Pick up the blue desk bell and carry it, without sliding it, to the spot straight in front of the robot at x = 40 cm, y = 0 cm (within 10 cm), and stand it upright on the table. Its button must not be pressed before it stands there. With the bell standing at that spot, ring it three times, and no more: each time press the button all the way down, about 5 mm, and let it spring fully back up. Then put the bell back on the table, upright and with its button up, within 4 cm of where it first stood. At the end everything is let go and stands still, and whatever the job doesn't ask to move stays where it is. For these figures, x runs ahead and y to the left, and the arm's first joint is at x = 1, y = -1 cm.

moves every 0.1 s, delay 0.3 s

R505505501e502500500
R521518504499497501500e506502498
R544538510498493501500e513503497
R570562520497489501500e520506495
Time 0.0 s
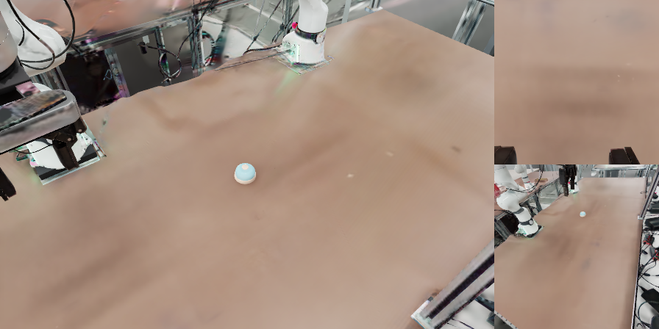C547 R430592328491599506425497433062e369531421

R590584535496486502500e528508495
R602601554495483502500e533510495
R571576543496487502500e524508497
R570580557496486501500e525508500
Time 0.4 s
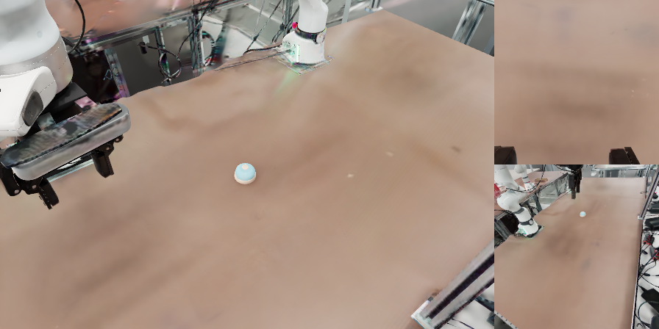C547 R440599331491599505430497429062e372531420

R570585573496483498500e527509503
R576598599496480496500e531510507
R553574580497485498500e523508507
R544575592498485498500e525509508
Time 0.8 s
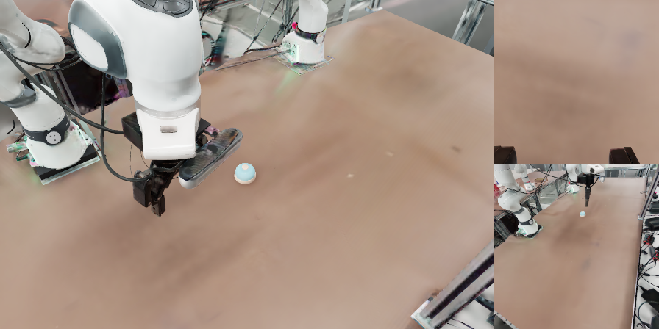C547 R471630350490599500445495416062e382535419

R536572598499484496500e524509509
R530573609501483495500e524510511
R520569612502483495500e523510513
R510555595502487496500e519508512
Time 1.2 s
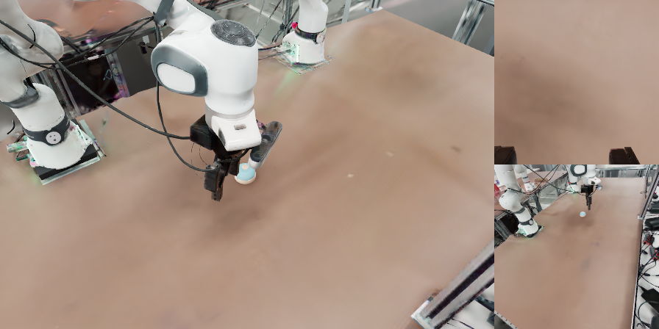C547 R490656381494600498462495407062e391538421

R503535562501491497500e512505508
R500516527499496498500e504502504
R500503503
R500497494
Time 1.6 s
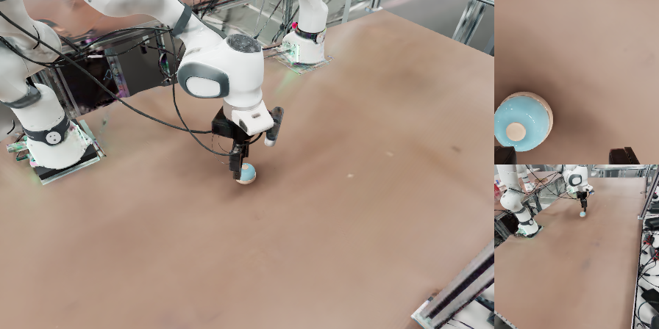C547 R496676413498600500478500402062e398541424

R500497494
R500497495
R499497497
R499497498
